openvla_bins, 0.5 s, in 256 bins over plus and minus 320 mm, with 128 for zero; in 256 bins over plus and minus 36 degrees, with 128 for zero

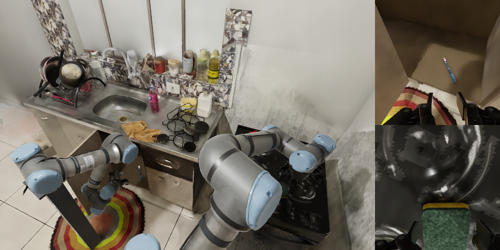R 441 293 1000, -24 74 63, 5 66 -75, 87. L -482 406 1592, 0 1 100, 100 0 0, 41. Camera 1628, 0 -75 -66

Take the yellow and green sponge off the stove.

127 130 129 128 128 128 254 128 128 128 128 128 128 116
